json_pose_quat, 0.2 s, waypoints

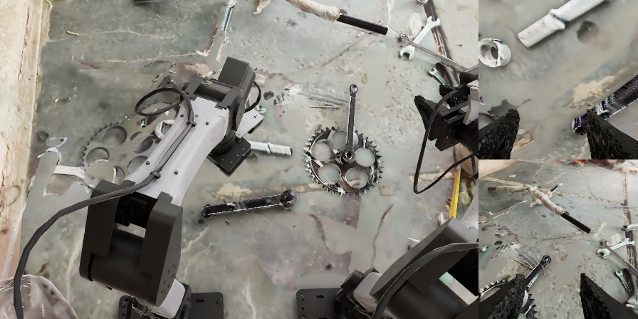R 340 -313 211, 85 37 -38, 39 -92 -1, 50. L 289 71 94, 6 6 -100, -67 -74 -8, 60. Camera -12 27 865, 35 0 -94, -3 -100 -2
{"right": {"position": [0.340, -0.313, 0.211], "rotation": [0.116, -0.813, -0.163, -0.547], "gripper": 0.050}, "left": {"position": [0.289, 0.071, 0.094], "rotation": [0.038, -0.932, 0.359, -0.017], "gripper": 0.060}}

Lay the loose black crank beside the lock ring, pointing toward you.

{"right": {"rotation": [0.116, -0.814, -0.163, -0.546]}, "left": {"position": [0.240, 0.028, 0.097], "rotation": [0.009, -0.835, 0.551, -0.008], "gripper": 0.058}}
